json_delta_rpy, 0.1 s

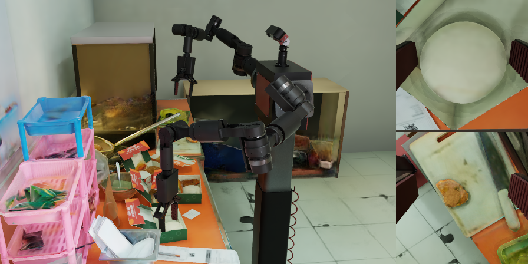R 374 -354 291, 12 18 -98, 83 -56 0, 84. L 488 520 31, 0 1 -100, -51 -86 -1, 85. Camera 508 1778 859, -10 -93 -34, -99 10 0

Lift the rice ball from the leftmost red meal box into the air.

{"right": {"grip": 1.00}, "left": {"position": {"x": -0.2, "y": 0.0, "z": -0.6}, "grip": 1.00}}
